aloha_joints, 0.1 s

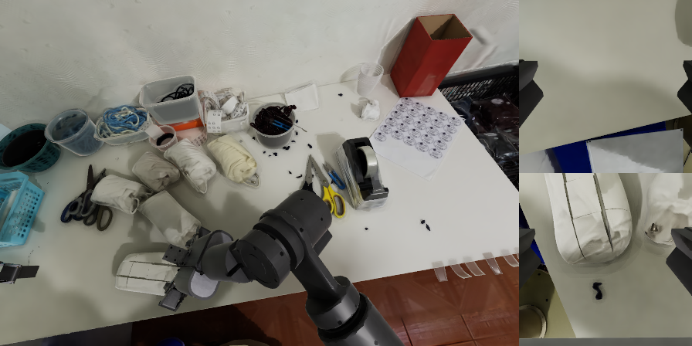R joints -30 95 47 -62 61 83 -29, 462 74 135, 4 59 -81, 97 -22 -12, 76. L joints -135 -59 124 -119 -56 125 -53, 425 428 157, 13 0 -99, -3 -100 0, 78. Camera 415 -149 651, 47 12 -87, 9 -99 -9
[-2.351, -1.036, 2.167, -2.077, -0.971, 2.175, -0.932, 1.00, -0.516, 1.651, 0.823, -1.084, 1.071, 1.457, -0.502, 0.98]

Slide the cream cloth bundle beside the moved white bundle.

[-2.351, -1.036, 2.167, -2.077, -0.971, 2.175, -0.932, 1.00, -0.532, 1.524, 0.853, -1.281, 1.055, 1.574, -0.297, 1.00]
